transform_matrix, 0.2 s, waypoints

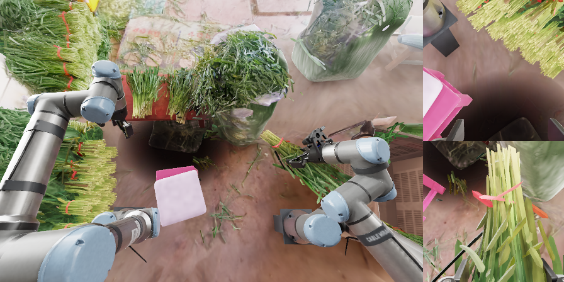R 297 -353 468, 20 34 -92, 64 -75 -14, 76. L 391 408 510, -25 24 -94, 68 73 0, 88. Camera 71 9 1229, 36 0 -93, 1 -100 0
right matrix: 0.737 0.644 0.204 0.297 0.563 -0.752 0.342 -0.353 0.374 -0.138 -0.917 0.468; gripper: 0.076
left matrix: -0.690 0.680 -0.249 0.391 0.638 0.733 0.236 0.408 0.343 0.004 -0.939 0.510; gripper: 0.088

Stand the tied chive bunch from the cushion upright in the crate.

right matrix: 0.747 0.633 0.204 0.290 0.552 -0.761 0.341 -0.362 0.371 -0.142 -0.918 0.468; gripper: 0.036
left matrix: -0.690 0.680 -0.249 0.391 0.637 0.733 0.236 0.408 0.343 0.004 -0.939 0.510
